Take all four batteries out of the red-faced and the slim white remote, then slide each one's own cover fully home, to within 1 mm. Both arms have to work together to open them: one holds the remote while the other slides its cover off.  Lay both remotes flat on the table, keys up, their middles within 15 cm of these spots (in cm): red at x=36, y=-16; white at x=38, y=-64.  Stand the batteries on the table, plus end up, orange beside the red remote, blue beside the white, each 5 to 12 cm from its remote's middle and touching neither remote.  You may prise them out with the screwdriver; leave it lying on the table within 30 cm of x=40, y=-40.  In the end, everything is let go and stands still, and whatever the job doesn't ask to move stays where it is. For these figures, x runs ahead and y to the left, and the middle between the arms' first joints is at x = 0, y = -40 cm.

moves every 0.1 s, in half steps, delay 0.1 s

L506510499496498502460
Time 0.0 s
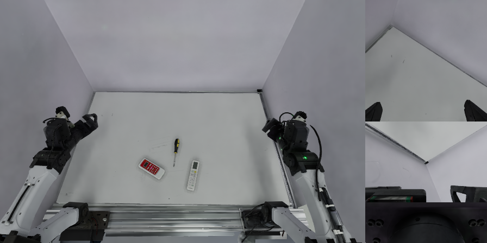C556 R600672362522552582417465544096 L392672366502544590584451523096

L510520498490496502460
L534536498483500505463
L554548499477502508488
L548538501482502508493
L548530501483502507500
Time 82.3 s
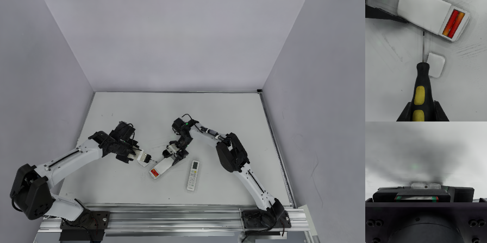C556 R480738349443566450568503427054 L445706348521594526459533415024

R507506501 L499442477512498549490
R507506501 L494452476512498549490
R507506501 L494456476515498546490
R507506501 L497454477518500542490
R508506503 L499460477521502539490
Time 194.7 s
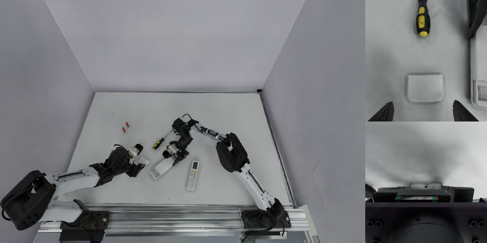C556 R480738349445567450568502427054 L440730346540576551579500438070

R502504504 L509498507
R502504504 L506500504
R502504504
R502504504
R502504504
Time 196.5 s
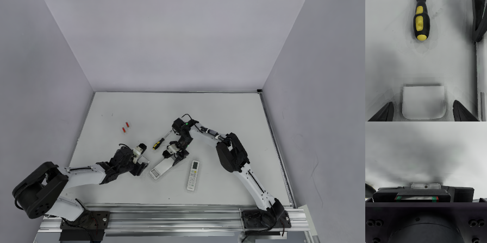C556 R480738349445567450568502427054 L443735349540576551579500438070

R502504504 L495516493
R502504504 L495512493
R502504504 L494508492
R502504504 L494508492
R502504504 L492510492
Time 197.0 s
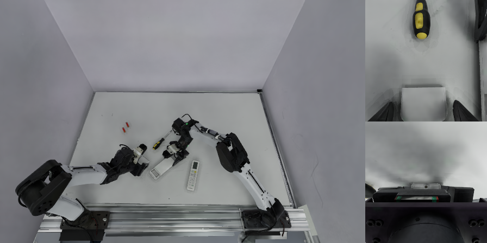C556 R480738349445567450568502427054 L443736349540576551579500438070

R502504504 L492510491
R502504504 L494508492
R502504504 L497504497
R502504504
R502504504 L501498502500500500478
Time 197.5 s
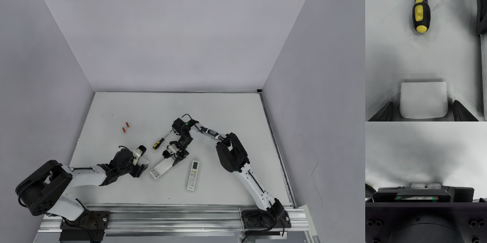C556 R480738349445567450568502427054 L442737348540576551579500438070

R502504504 L500500500500500500478
R502504504 L499502498498500501485
R502504504 L499502498498500501495
R502504504 L499502498498500501495
R502504504 L499502498498500501495
R502504504 L499502498498500501505
R502504504
R502504504
R502504504
R502504504
R502504504
R502504504
R502504504
R502504504 L495500493497500503500
R502504504 L492500491493500505500
R502504504 L487492484491500508500
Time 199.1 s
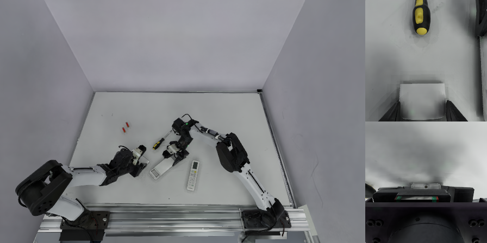C556 R480738349445567450568502427054 L442737348540576552579500438053

R502504504 L482484479487500510500
R502504504 L486466482491500508500
R502504504 L492446492495500504500
R502504504 L508432499504500498500
R502504504 L520426502510500493500
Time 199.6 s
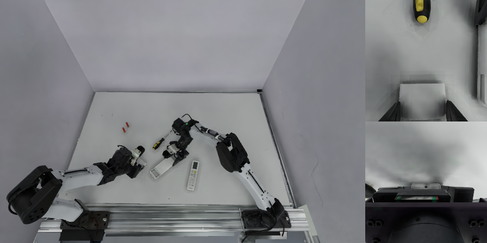C556 R480738349445567450568502427054 L440733345536581547579500438053

R502504504 L533440486511504491500
R502504504 L541454474512506493500
R502504504 L548466460510508493500
R502504504 L550476450510510493500
R502504504 L547484447508512494500
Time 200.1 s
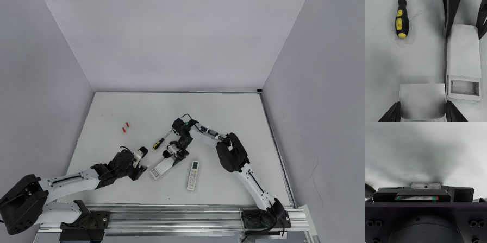C556 R480738349445567450568502427054 L448726338543577547574500432053

R502504504 L538492451508510494500
R502504504 L526496463507508495500
R502504504 L519502474507504495500
R502504504 L520502485508504492500
R502504504 L519504490508504492500
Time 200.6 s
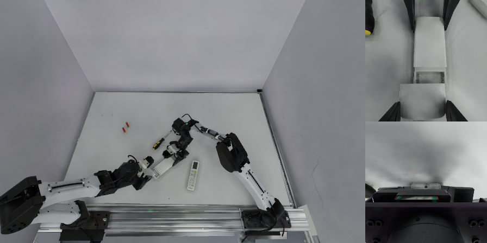C556 R480738349445567450568502427054 L454728329546578543568500427053

R502504504 L516502497508502492500
R502504504 L512504503507500495500
R502504504 L509506507507498495500
R502504504 L508510508507498497500
R502504504 L507512506506500498500
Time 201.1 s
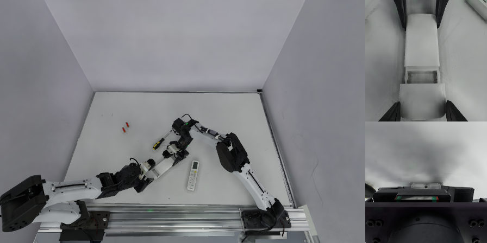C556 R480738349445567450568502427054 L455730327547578542567500426053

R502504504 L507508506507500495500
R502504504 L508504508507500495500
R502504504 L508504508507500495500
R502504504 L508500508507500495500
R502504504 L508498508507500495500
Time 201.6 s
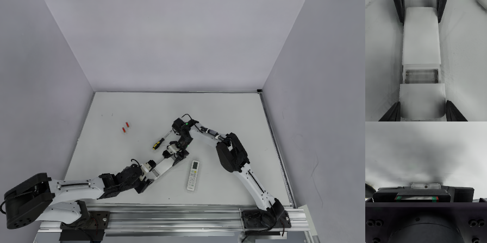C556 R480738349445567450568502427054 L455733327546578542567500425053

R502504504 L508494508507500495500
R502504504 L507494506507500495500
R502504504 L505494507507500495500
R502504504 L505494507507500495500
R502504504 L505494507507500495500
